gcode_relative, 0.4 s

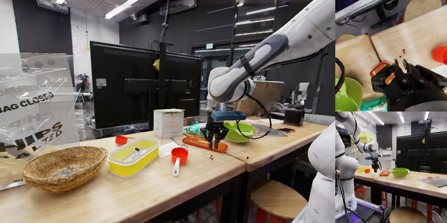R 395 13 48, 1 -1 -100, 39 92 -1, 25. Camera -25 579 323, 80 -58 -18, -58 -81 3

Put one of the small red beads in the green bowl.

G91 G1 X0.0 Y-0.9 Z-2.9 A0.3 B0.1 C-0.3 S25.6
